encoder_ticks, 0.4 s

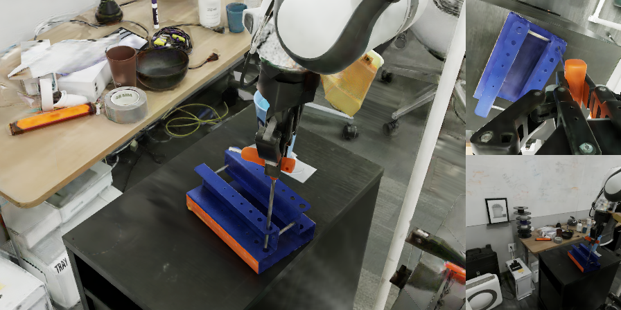R joints -3 -11 9 -155 12 145 -19, 402 53 200, 1 10 -99, -24 96 10, 19. Camera 87 566 735, 46 -60 -65, -80 -60 0
2011,1918,2151,285,2188,3695,1835,19

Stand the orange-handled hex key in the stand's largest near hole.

2011,1925,2150,283,2188,3703,1833,0
